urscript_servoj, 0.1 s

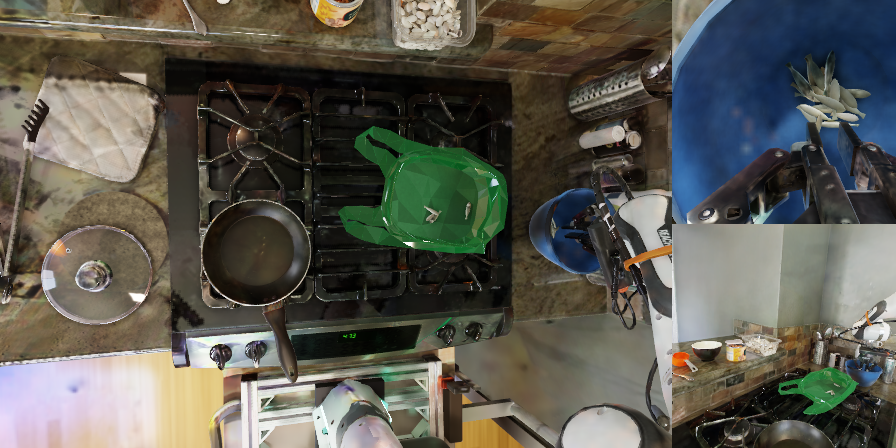R joints -41 31 -11 -99 9 131 10, 423 -520 55, 1 -1 -100, 92 40 0, 20. Camera 452 209 770, -1 -21 -98, 0 -98 21
servoj([-0.7233, 0.5426, -0.1885, -1.7327, 0.1550, 2.2792, 0.1669])
rq_move(197)

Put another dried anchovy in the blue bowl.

servoj([-0.7128, 0.4447, -0.1972, -1.7097, 0.1258, 2.1494, 0.1959])
rq_move(196)
